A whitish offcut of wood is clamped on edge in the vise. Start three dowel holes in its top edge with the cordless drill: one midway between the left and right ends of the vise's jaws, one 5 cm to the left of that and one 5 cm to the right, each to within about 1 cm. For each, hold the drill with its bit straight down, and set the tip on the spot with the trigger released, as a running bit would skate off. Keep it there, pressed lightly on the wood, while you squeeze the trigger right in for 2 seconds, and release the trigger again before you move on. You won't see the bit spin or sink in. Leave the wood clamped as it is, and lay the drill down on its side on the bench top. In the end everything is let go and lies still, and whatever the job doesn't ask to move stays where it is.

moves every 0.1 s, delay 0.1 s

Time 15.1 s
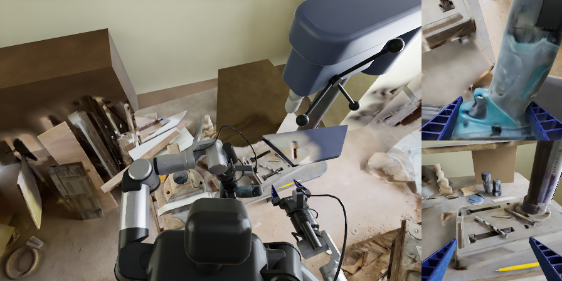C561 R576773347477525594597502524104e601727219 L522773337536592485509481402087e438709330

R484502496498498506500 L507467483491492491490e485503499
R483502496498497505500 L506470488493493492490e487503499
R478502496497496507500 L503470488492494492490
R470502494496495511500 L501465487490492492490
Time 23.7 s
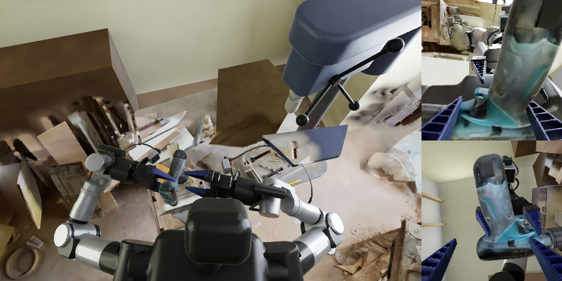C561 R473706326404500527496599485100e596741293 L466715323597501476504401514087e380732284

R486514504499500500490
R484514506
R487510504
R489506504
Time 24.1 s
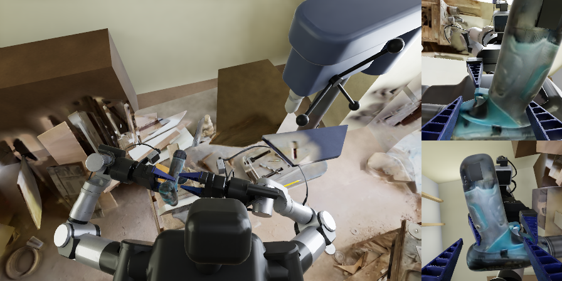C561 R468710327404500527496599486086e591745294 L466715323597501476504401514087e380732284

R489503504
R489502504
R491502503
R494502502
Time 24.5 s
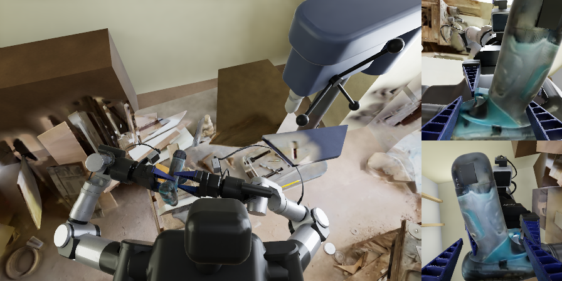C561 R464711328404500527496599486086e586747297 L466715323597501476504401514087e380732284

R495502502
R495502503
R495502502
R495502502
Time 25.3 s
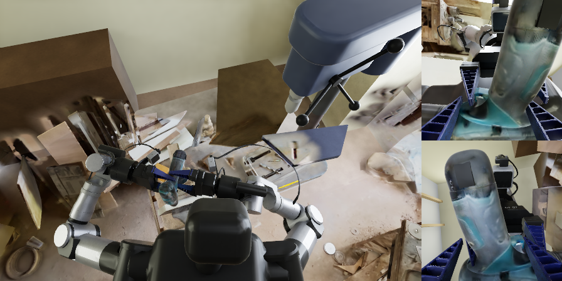C561 R460711329404500527496599485086e583748299 L466715323597500476504401514087e380732284

R500502501
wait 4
R499501500 L500500499
R498502499
R499502500501500501471
R499501500502500500471
R500499500501500500483
R500500500501500500489
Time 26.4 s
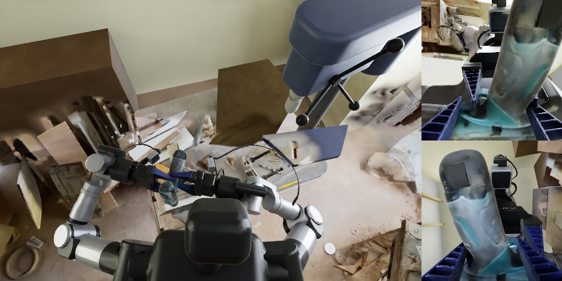C561 R460712329404499527495599486068e582749298 L466715323597500476504401514087e380732284

R500500500500500500489
R500500501500501500489
hold
hold
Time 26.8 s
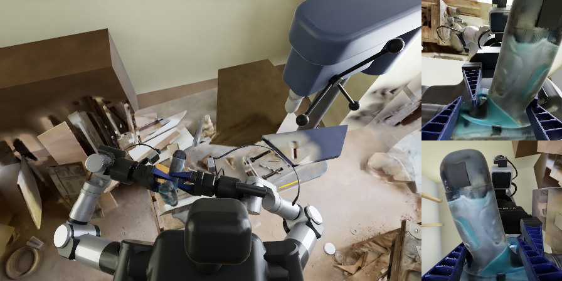C561 R460712329404500527496599486068e582749298 L466715323597500476504401515087e380732284

hold
hold
hold
R500500500501500500490
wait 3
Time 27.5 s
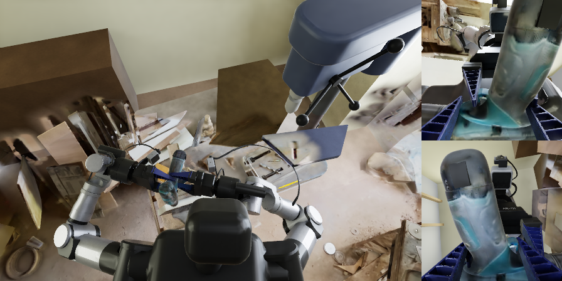C561 R460712329404499527496599487068e582749298 L466715323597500476504401515087e380732284

hold
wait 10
R500500500501500500518
R500500500501500500518
R500500500500500500513
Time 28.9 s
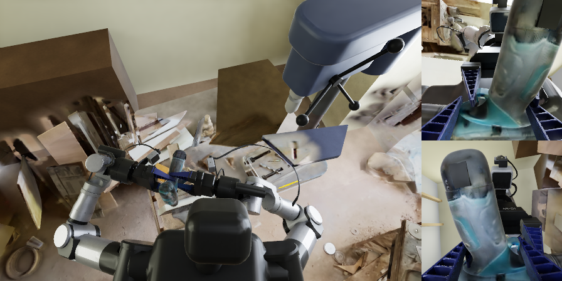C561 R460712329404499527496599487078e582749298 L466715323597500476504401515087e380732284

hold
hold
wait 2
R500497500499499499500 L500496500
R500494500498498499500 L500492500
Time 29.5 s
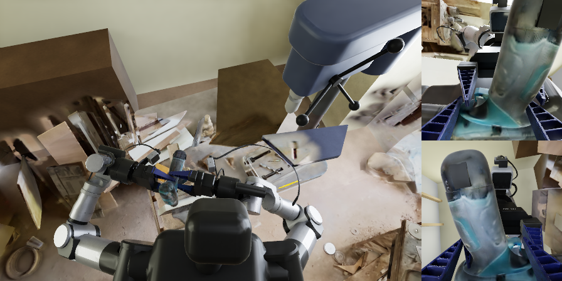C561 R459712329404500527496599487085e583748298 L466715323597501476504401515087e380732284

R512492506 L511490505
R521494510 L520489511
R520495511 L519490510
R515499509 L515494509
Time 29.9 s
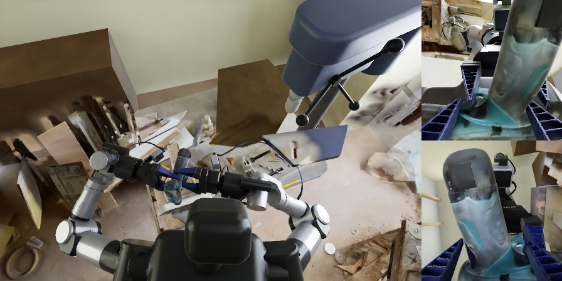C561 R464710331403501525497599485085e587744299 L471713324597502475506401515087e381731287

R513501508 L513496509
R512502509 L511496509
R510501507 L509496509
R508501506 L507496508
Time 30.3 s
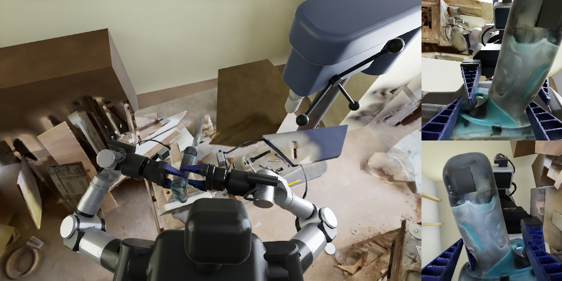C561 R469710333403501525497599486085e592742296 L476714326597502475506401514087e383732291

R506500504 L505495507
R503502503 L503496505
R501503501 L501498504
R500503500 L500498503
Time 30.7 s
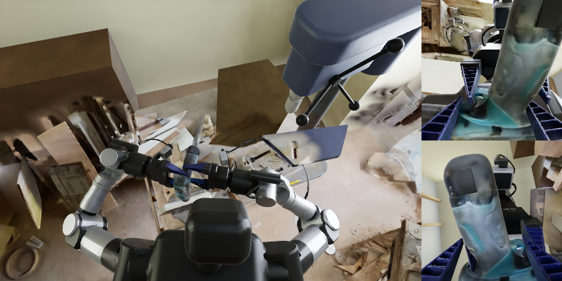C561 R471711335403501526497599486085e593742295 L478715327597502475506401514087e384733292

R499502498 L499499501
R499501496 L499500500
R499501496
R500500497
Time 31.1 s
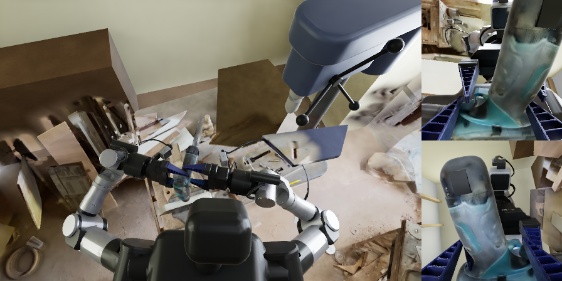C561 R471712334403501526497599485085e594742294 L477715327597501475505401514087e384733292

hold
hold
hold
hold
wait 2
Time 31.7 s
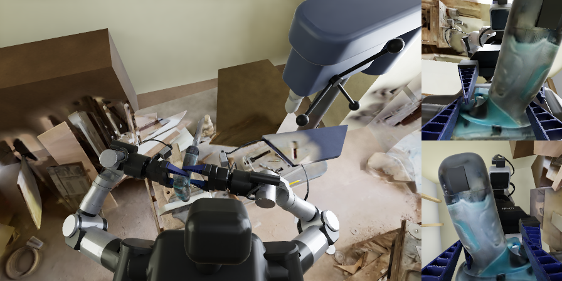C561 R471712334403501526497599485085e594742294 L477715327597501475505401514087e384733291

hold
R499499499
R499500498 L500500500
R499500499501500500472
R499500499501500500472
R500500500500500500483
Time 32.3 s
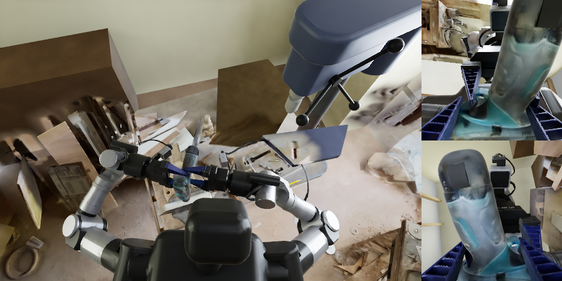C561 R471712333403501526497599486071e594742294 L477715327597501476504401514087e384733291

R500500500500500500489
R500500500500500500489
R500500500500500500489
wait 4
R500500500501500499490
hold
hold
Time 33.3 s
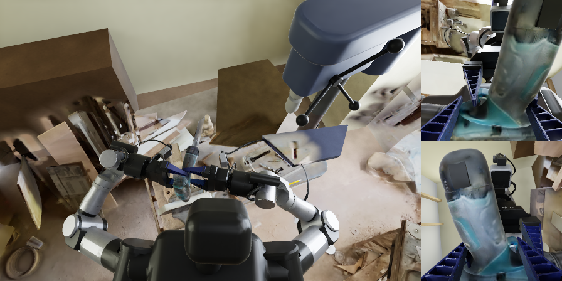C561 R471712333403501526497599486068e594742294 L477715327597501476504401515087e384733291

hold
hold
hold
hold
R500500500
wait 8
R500500500501500500518
R500500500501500500518
R500501500500500500513
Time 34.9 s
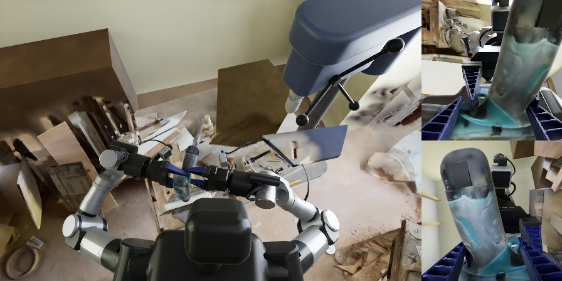C561 R471712333403501526498599488078e594742294 L477715327597501476504401514087e384733291

hold
hold
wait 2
R500497500498500501500 L500496500
R500494500497500501500 L500492500
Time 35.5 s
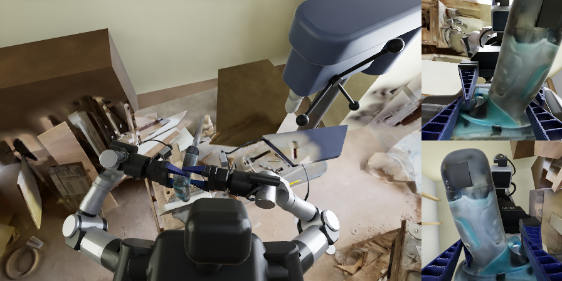C561 R471712333403501526498599488085e594742294 L477715327597501476504401514087e384733291

R512493504 L512490504
R521494507 L522489508
R521496511 L521491508
R517500510 L516495506
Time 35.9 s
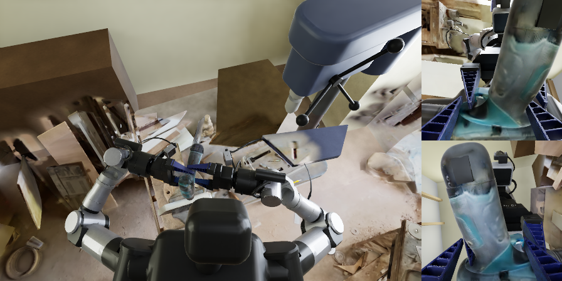C561 R476709334403501525497599485085e596741292 L483713329597502476505401515087e386733295

R514502509 L514497507
R513503509 L512498507
R510502507 L510497506
R508502506 L508497505
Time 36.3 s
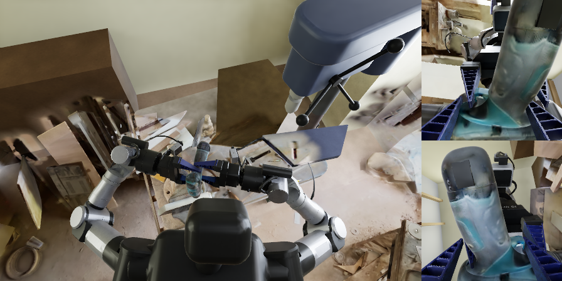C561 R481710337403501525497599486085e598741289 L488714331597502475505401514087e389734299

R507502505 L506496505
R504503503 L503498503
R502505502 L501499502
R500505500 L500499501
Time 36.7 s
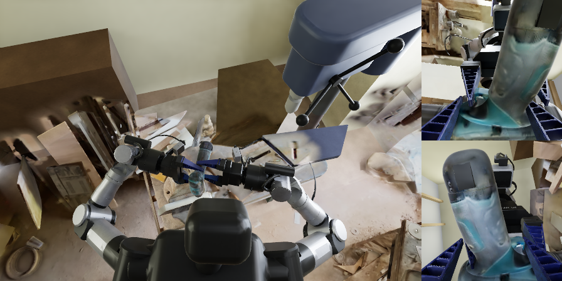C561 R483711338403501526497599486085e598742288 L490714332597502475506401514087e390734300

R500503499 L500499499
R499502497 L499500498
R499502497
R500502499
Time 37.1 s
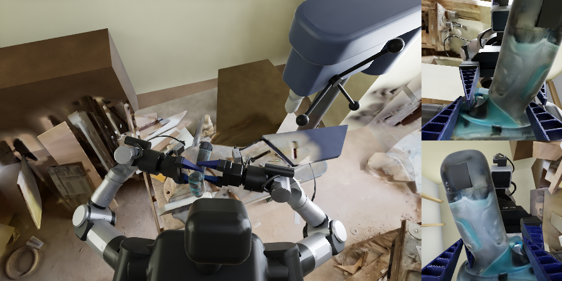C561 R483711338403501526497599485085e598743287 L490715331597501476505401514087e390735299

R500501500
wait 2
R500501501
R500501502 L501500500
R500501501501500500471
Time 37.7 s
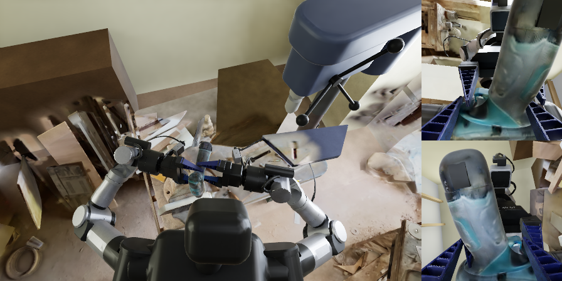C561 R483712338403501526497599485085e598743287 L490715331597501476504401514087e390735299

R500501500501500500471
R500500500500500500483
R500501501500500500489
R500500500500500500489
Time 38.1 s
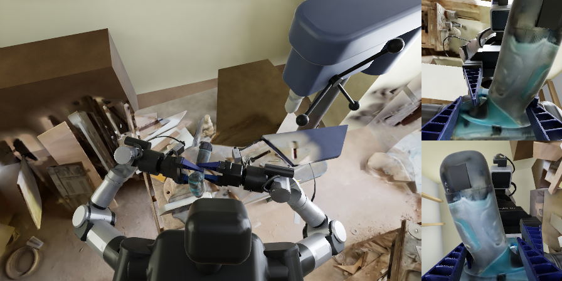C561 R483712338403500526497599486068e598743287 L490715331597501476504401515087e390735299

R500501500500500500489
hold
hold
hold
R500500500501500500490
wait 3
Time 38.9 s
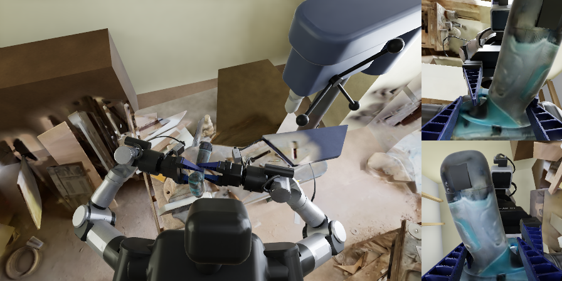C561 R483712338403500526497599487068e598743287 L490715331597501476504401515087e390735299

hold
hold
hold
hold
R500501500
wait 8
R500501500501500499518
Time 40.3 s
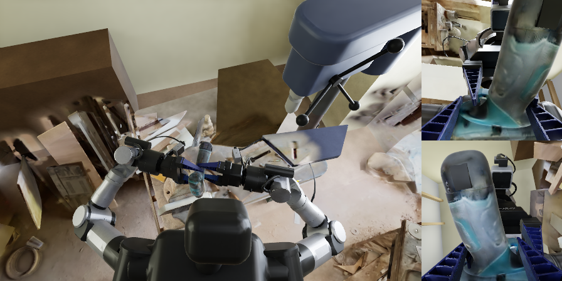C561 R483712338403500526496599487068e598743287 L490715331597501476504401515087e390735299

R500501500501500499518
R500500500500500500513
hold
hold
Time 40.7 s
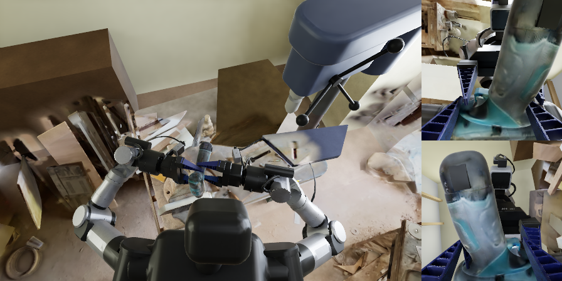C561 R483712338403500526497599488085e598743286 L490715331597501476504401515087e390735299

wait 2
R504496499500501500500 L500496500
R509493498500502500500 L500492500
R520493495500505499500 L497490501
R527495494500507499500 L495489502
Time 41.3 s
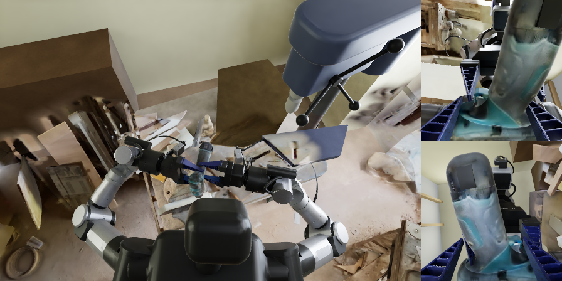C561 R486711337404501528497599487085e600742284 L490714331597502475505401514087e390734299

R530503493499507496500 L493487502
R530510493498506493500 L491485503
R518520492502504492500 L492485503
R506526491505502494500 L494486502
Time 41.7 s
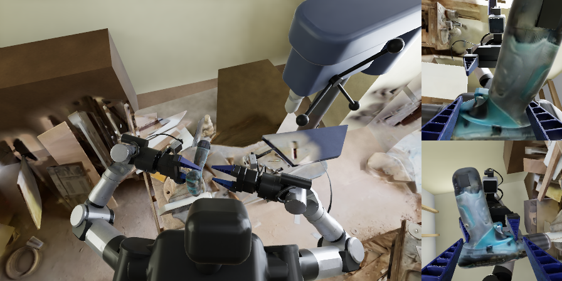C561 R497713335407508536503599486085e607738272 L487711332597502475505401514087e389732300

R502532491508501494500 L498490501
R503536492510501493500 L499493500501500499490
R503532494508501493500 L500495500
R505532496508501493500 L501495501502500499490
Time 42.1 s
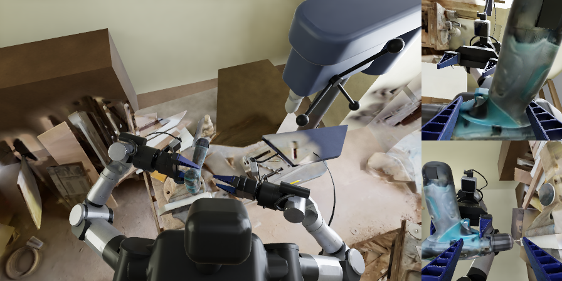C561 R499726332409512540513599499085e606742262 L487709332597502475505401514087e389731300

R508534497510501492500 L503495501503501500490
R509532497508502493500 L503496500
R512531500508503492500 L506497500504502501490
R515532501509503491500 L510497501507503502490
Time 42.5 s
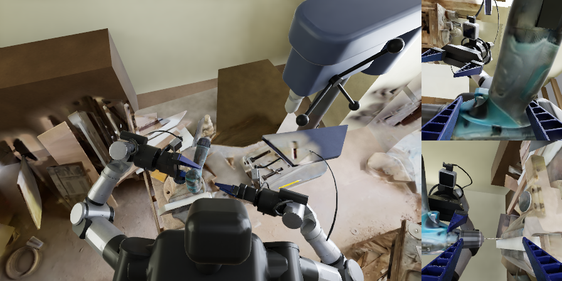C561 R502739331412517544524596512085e604744253 L488709332596504474507401510087e390730302

R514527501507503493500 L509495500507504502490
R518527503508504492500 L512497500509505503490
R522528504510505490500 L517499500512506504490
R518521504507505492500 L515497500510504502490
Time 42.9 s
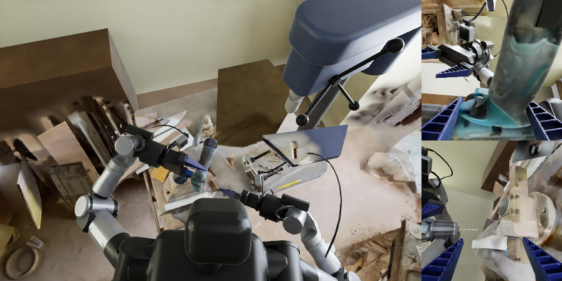C561 R508750331416521550537590524085e602745243 L493709331594512469512401497087e394728308

R520519504507505492500 L515500500510505502490
R526521505510506490500 L518504500512506504490
R521518504506505492500 L514501499509505503490
R522517504506505492500 L514504499509505503490
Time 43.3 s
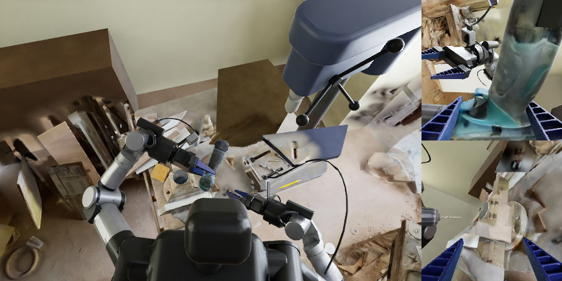C561 R517759332423526558550581531085e600743234 L500711331591522464516403480087e400724315

R528518505509506489500 L518511499512506504490
R523516504506506492500 L515507498509505503490
R523514504506506492500 L514509499509505503490
R530516506509506489500 L517516499512506504490
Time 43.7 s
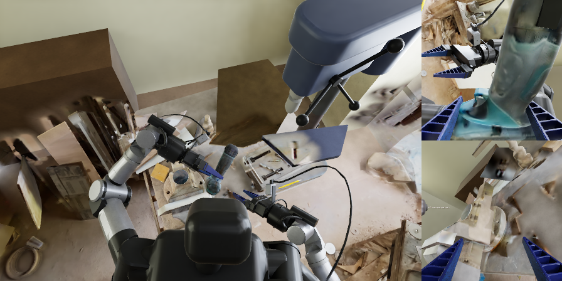C561 R525765334430529566562570535085e597741227 L506716330586532461519408465087e406722319

R524513504506505492500 L514511498509505503490
R525511505505506492500 L513513498509505503490
R531512506508507489500 L517519499512507504490
R526511504506505492500 L514515497508506503490
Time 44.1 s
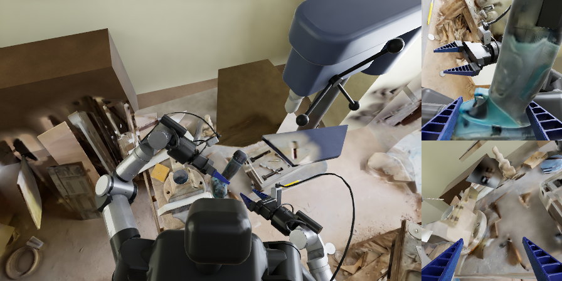C561 R534769335438530572572559537085e595740221 L511722330582542460520415452087e411721322

R526509504506505492500 L512515498508505503490
R533508507508507489500 L514522500511506505490
R527507505505506491500 L512517498509506504490
R527505506505506491500 L511517499509506503490e516502505
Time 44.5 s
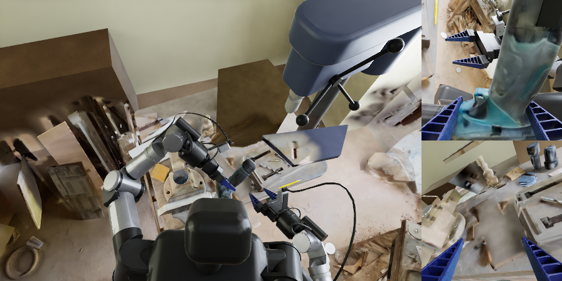C561 R547773337450530581583542536085e590739216 L517732328574554460520426436087e418720325

R533503508508506489500 L511524500511507505490e518503504
R529504506506505491500 L510519498508505504490
R529502506505506491500 L508518499508505504490
R534500509507507489500 L508524500510507504490
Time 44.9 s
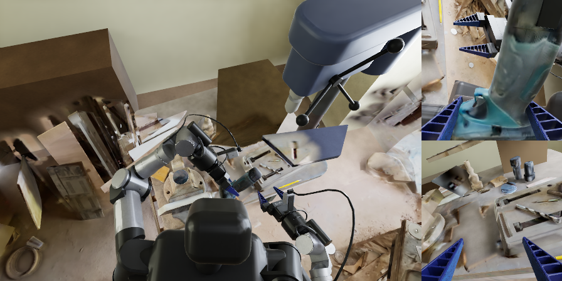C561 R558775340460529587590527533085e588739214 L521742328567564462518436425087e425720327

R530500507506505491500 L507521499508506504490
R527499506505505492500 L506523502509506505490
R529498508505505491500 L506529504512508506490
R521499505503504493500 L504521501507506504490
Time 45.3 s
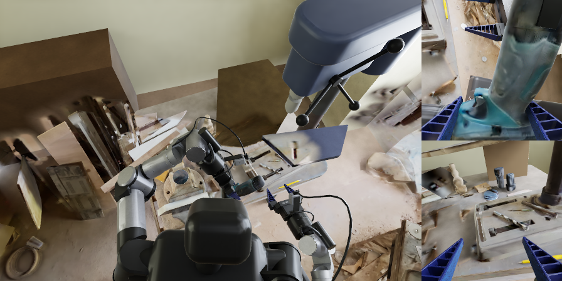C561 R569774342470527592595511528085e586740213 L523753328558574466514449415087e429720328

R516498504503503495500 L503521504507506505490
R515497505504503495500 L504528509510508506490
R513499504502503497500 L503521505507506505490
R506499502 L500520508507506506490
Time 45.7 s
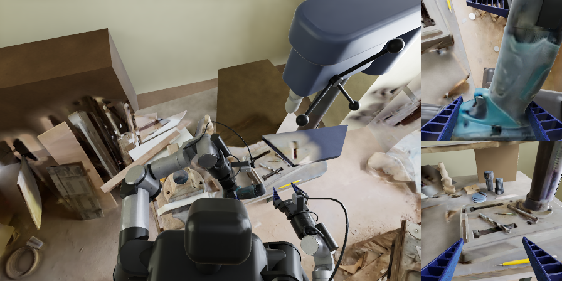C561 R575774344476525594597503524085e585741213 L525764329548582469508461408087e435720328

R503499500 L500526514510508507490
R502499500 L500520510507505505490
L497518512507506506490
L495524518510509508490
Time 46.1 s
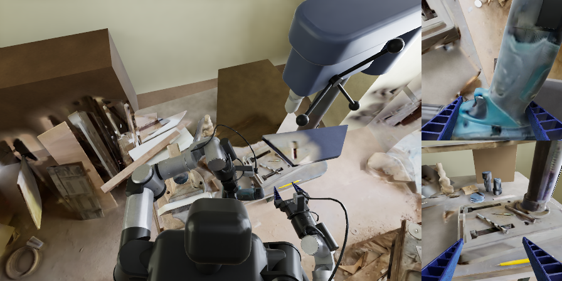C561 R576774344476525594597502524085e585741213 L524773333539589475502472404087e440720328

L496518513507506506490
L493515514506506506490
L490519521509509508490
L492515516506505506490
